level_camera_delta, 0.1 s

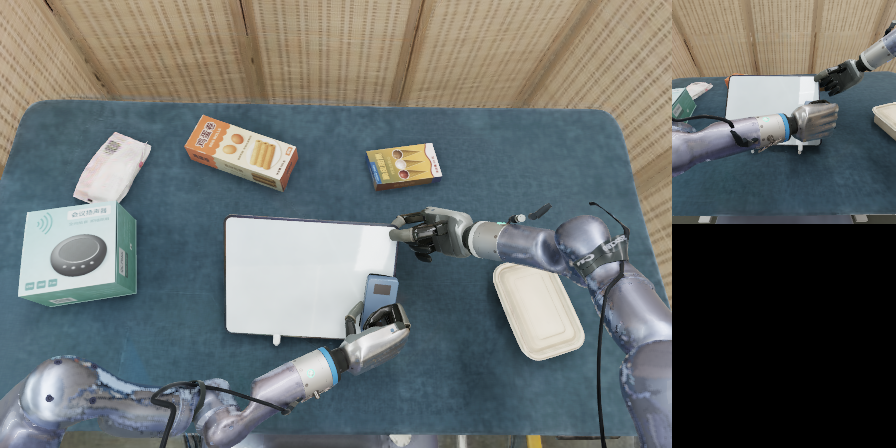R 110 696 260, -99 -9 11, 0 77 63, 5, tips -20 100 105, -40 110 134, -45 75 99, -54 73 77, -71 74 70. L 88 762 144, 3 67 75, 100 2 -6, 55, tips -1 92 120, 13 140 150, 23 79 88, 35 78 70, 53 83 64. Camera 847, 2 93 37, 100 -2 0

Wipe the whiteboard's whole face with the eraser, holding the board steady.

R500500500500500500495t500500500i500499500 L499505494499500500489t500500501i500499500
